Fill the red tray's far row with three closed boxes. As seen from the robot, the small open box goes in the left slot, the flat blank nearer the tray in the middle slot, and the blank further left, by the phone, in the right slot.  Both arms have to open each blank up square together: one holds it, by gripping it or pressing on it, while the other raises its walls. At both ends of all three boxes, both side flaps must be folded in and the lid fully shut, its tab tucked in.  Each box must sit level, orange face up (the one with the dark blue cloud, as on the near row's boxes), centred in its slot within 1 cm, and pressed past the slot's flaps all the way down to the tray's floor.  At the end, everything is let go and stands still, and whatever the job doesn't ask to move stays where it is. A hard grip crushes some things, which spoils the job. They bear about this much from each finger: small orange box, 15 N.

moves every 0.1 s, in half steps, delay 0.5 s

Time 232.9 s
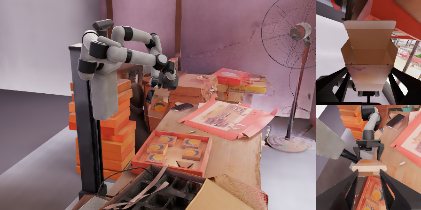C520 R508636678475570567596524510048e436573623 L501661685506523403596524512080e490590788

R496502537
R496516518
R498522494
R496520484
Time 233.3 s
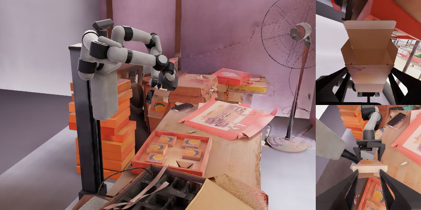C520 R507636679474570567596526510048e436573623 L501661685506523403596524512080e490590788

R497524474
R499528462
R495532463
R493532469
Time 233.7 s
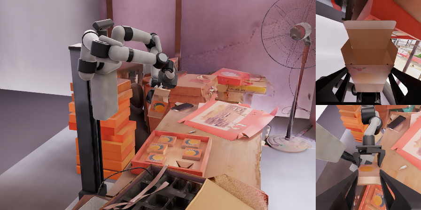C520 R507637685475570567596524511048e437573624 L501661685506523403596524512080e490590788

R494524479
R495518487
R497510491
R498508490
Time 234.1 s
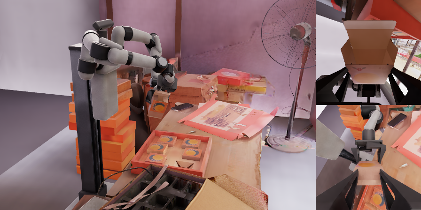C520 R507641680475570567597524511048e436575623 L501661685506523403596524512080e490590788

R504498471
R506490453
R508498440
R508506440
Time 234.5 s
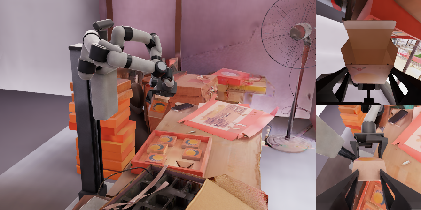C520 R506645677475570567596524511048e436577622 L501661685506523403596524512080e490590788

R499528462
R494538483
R490538508
R490538520
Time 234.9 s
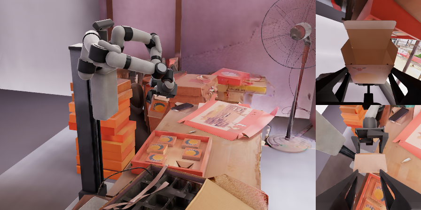C520 R506645673474569567596525512048e435577621 L501661685506523403596524512080e490590788

R491518529
R498498529
R502488529
R503486531
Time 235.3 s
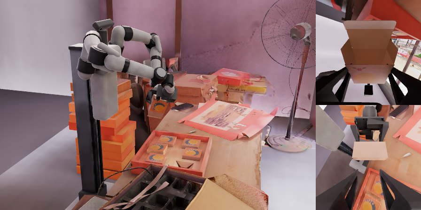C520 R506650665474570567596525511048e435580620 L501661685506523403596524512080e490590788

R502488529
R502494523
R500496519
R500496519
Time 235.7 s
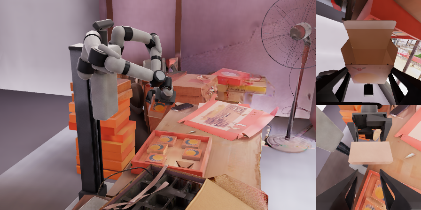C520 R504653669474570567596525511048e435581620 L501661685506523403596524512080e490590788

R501500504
R502504489
R508486476
R512468464
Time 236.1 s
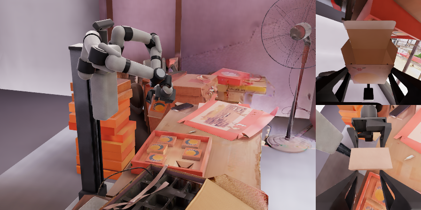C520 R504652672475571566596525510048e435580621 L501661685506523403596524512080e490590789

R522438479
R523424494
R518446502
R508478499
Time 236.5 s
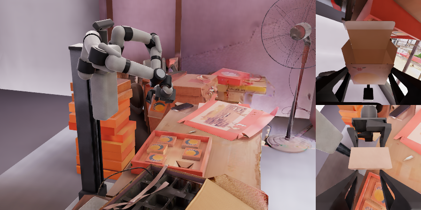C520 R504652671474570567596525511048e435579621 L501661685506523403596524512080e490590789

hold
hold
hold
R502484523499500503500
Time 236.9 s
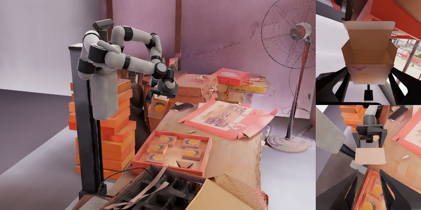C520 R507642668474570567596525511048e435577621 L501661685506522403596524512080e490590788

R502470548495500504500
R499480558
R496498554499496496500
R490528531
R488540519
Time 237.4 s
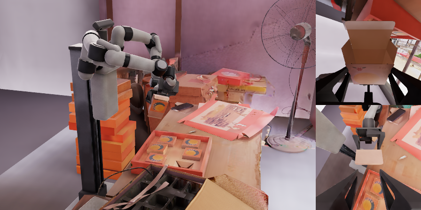C520 R508640668475570567596525510048e435576622 L501661685506522403596524512080e490590788

R490540512
R489538510
R491532512
R494526513
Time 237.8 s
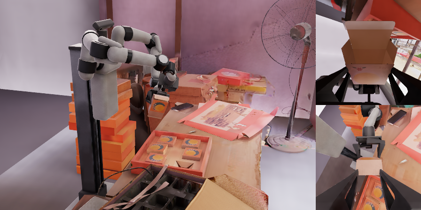C520 R507638677474571565596526511048e436574623 L501661685506522403596524512080e490590788

R494522513
R494520513
R495514510
R497508510
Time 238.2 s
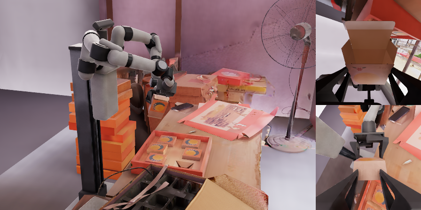C520 R505645678474571565596527510048e437576623 L501661685506522403596524512080e490590788

R499504509
R499504509
R506480498501498497510
R513458489501498497510
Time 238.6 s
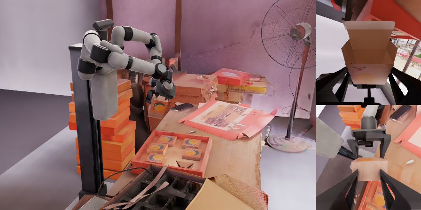C520 R504649679474571565596526510048e437577622 L501661685506523403596524512080e490590788

R514462474515506499516
R517472464528516496511
R503500454532520501517
R495514455533520503512
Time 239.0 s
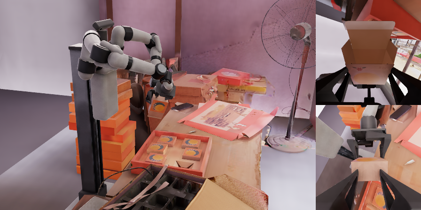C520 R504649679474571565596526510050e437578622 L501661685506523403596524512080e490590788

R497512461534518500517
R497514463534518500512
R493522469535518502506
R491524476532516501500
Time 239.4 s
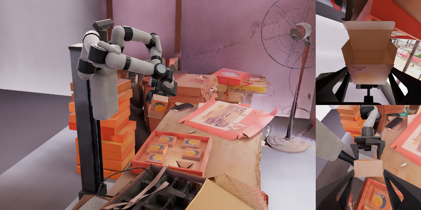C520 R507643677477565573597523510066e435578621 L501661685506523403596524512080e490590788

R495516481519512500500
R497510491517510500500
R499504498518510498500
R497512499517510500500
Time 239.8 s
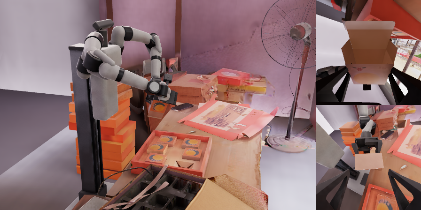C520 R505647670488541590597523503088e430586616 L501661685506523403596524512080e490590788

R497512497513510502500
R501506496508508499500
R503502497
R505500502
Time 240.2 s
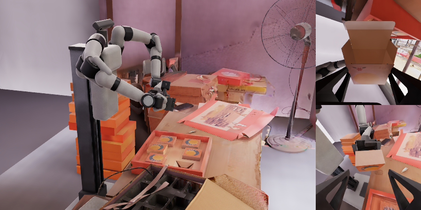C520 R504650668494526596597523499088e428592615 L501661685506523403596524512080e490590788

R505500507
R503500508
R500500506
hold
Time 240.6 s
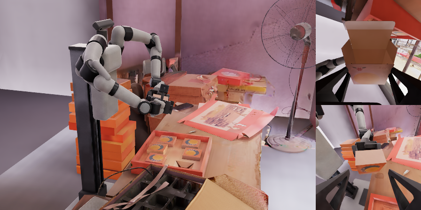C520 R503652669498518598597524497088e427596614 L501661685506523403596524512080e490590788

hold
hold
R501502508504500499500
R499504515508500497500
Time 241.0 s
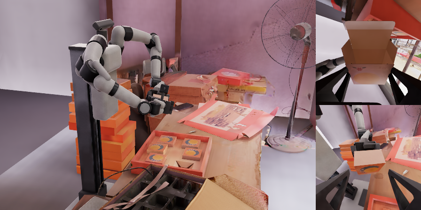C520 R503652669500518598597523496088e427596614 L501661685506523403596524512080e490590788

R496506525
R496504529
R500500523
R507500514
R511502507
R514504503
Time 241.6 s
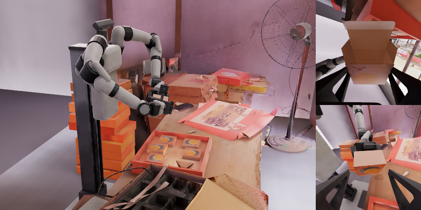C520 R503653671500516599597522496088e427597614 L501661685506523403596524512080e490590788

R513504502
R511504500
R508502505500496500500
R504502511501492502500
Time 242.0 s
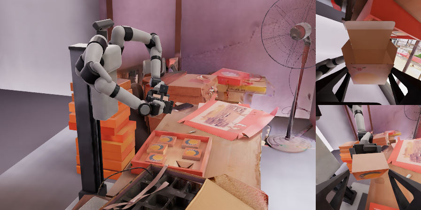C520 R503653675500514599597522497088e428598614 L501661685506523403596524512080e490590788

R502500510500492500500
R498500507500492500500
R498500505502490499500
R499500509503490501500
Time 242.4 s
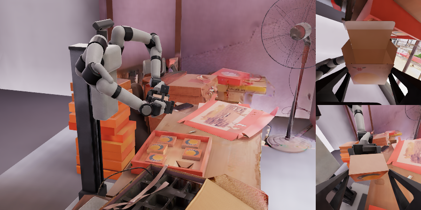C520 R504654677499514599597523498088e429599615 L501661685506523403596524512080e490590788

R499500509501492502500
R498498507500492500500
R499498503500492500500
R503498501
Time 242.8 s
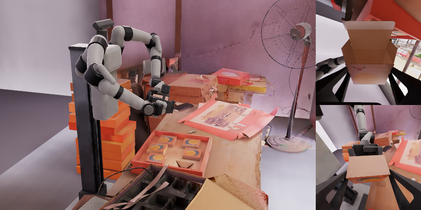C520 R504654679494513599597524503088e431600615 L501661685506523403596524512080e490590788

R503500501500496500500
R502500499500496500495
R503498497500498500495
R503498497500500500495
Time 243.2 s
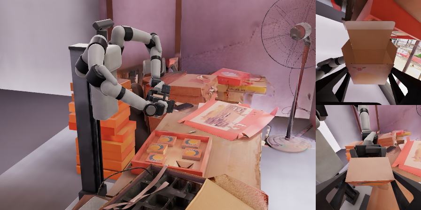C520 R503654681488511599597524509088e433602616 L501661685506523403596524512080e490590788

R503498497500500500495
R503498497499500498495
R503500497499500498495
R501500497500500500495
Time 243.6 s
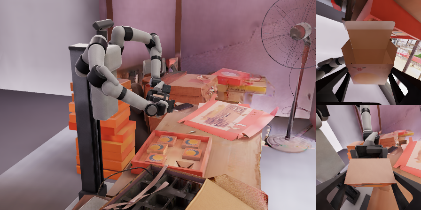C520 R503654682486511598596525511085e434602616 L501661685506523403596524512080e490590788

R501500497500500500495
R501500497500500500507
hold
hold
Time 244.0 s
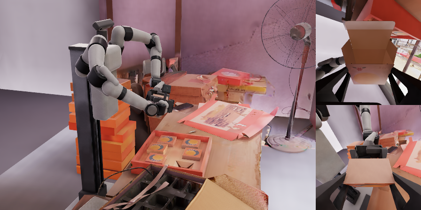C520 R503654682486511598596525511080e434602616 L501661685506522403596524511080e490590788

hold
hold
L501500502500500500514
L501500502500500500510
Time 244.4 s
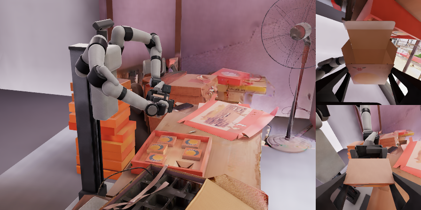C520 R503654682486511598596525511079e434603616 L501661685506522403596524511080e490590788

L500500500500498500507
hold
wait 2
L500498511
L498494524
